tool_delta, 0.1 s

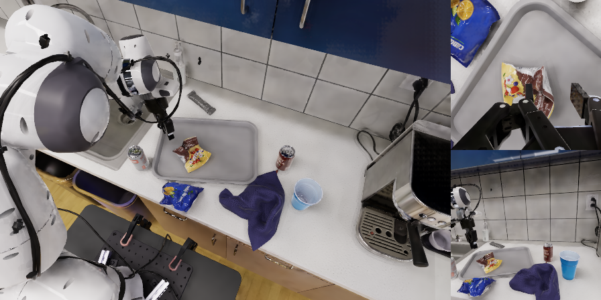R -209 744 543, 14 95 -26, -55 30 78, 45. Camera 1003, 0 84 54, 100 0 0

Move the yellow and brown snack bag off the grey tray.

R486507503502498505501
